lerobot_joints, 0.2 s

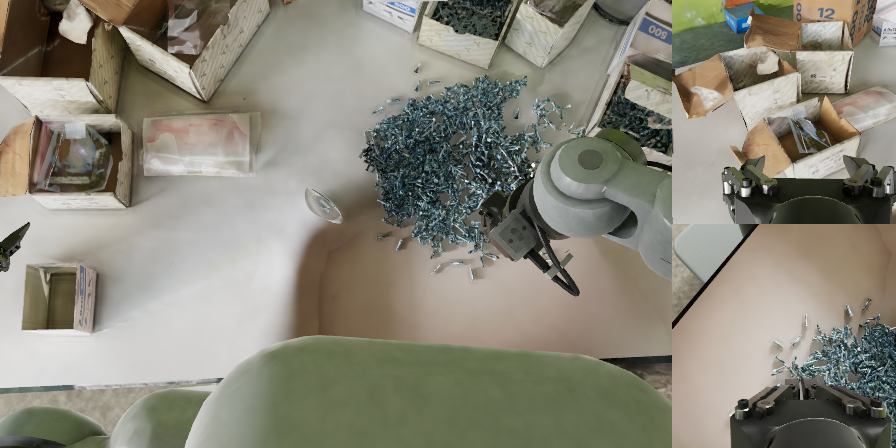R joints 43 23 -96 127 -3 -13 -65, 311 -207 90, 2 7 -100, 67 74 6, 7. L joints 98 -67 -90 -115 -5 29 72, 288 464 145, 75 -28 -61, -37 -93 -3, 89. Camera 107 -3 1021, 22 2 -98, 7 -100 0
{"right_j1.pos": 42.8, "right_j2.pos": 22.9, "right_j3.pos": -96.4, "right_j4.pos": 126.7, "right_j5.pos": -2.6, "right_j6.pos": -12.8, "right_j7.pos": -64.8, "right_grip.pos": 7, "left_j1.pos": 97.5, "left_j2.pos": -67.5, "left_j3.pos": -89.7, "left_j4.pos": -114.9, "left_j5.pos": -4.7, "left_j6.pos": 28.6, "left_j7.pos": 71.7, "left_grip.pos": 100}

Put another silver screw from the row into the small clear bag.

{"right_j1.pos": 42.8, "right_j2.pos": 16.0, "right_j3.pos": -97.2, "right_j4.pos": 125.4, "right_j5.pos": -0.7, "right_j6.pos": -14.7, "right_j7.pos": -64.3, "right_grip.pos": 6, "left_j1.pos": 97.5, "left_j2.pos": -67.5, "left_j3.pos": -89.7, "left_j4.pos": -114.9, "left_j5.pos": -4.7, "left_j6.pos": 28.6, "left_j7.pos": 71.7, "left_grip.pos": 100}
